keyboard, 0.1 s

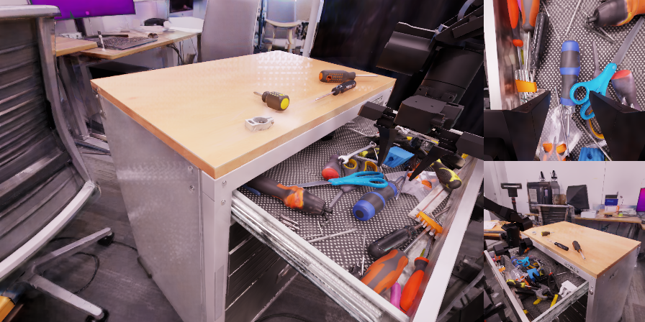R 287 242 356, -22 95 -21, -66 1 75, 49. Camera 200, 3 57 82, 100 -6 0

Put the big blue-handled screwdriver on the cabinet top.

> a6 f5 s5 i1 l1
